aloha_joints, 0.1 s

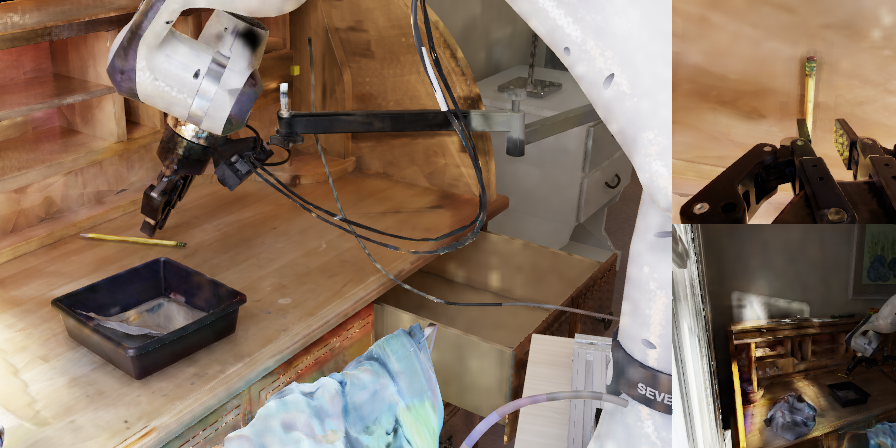R joints -11 48 -20 -92 62 152 -74, 685 -343 217, 45 1 -89, -3 100 -1, 26. Camera 108 661 715, 26 -88 -40, -96 -28 0
[-0.191, 0.844, -0.340, -1.598, 1.081, 2.653, -1.297, 0.30]

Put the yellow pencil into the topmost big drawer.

[-0.215, 0.893, -0.312, -1.547, 1.113, 2.681, -1.327, 0.30]
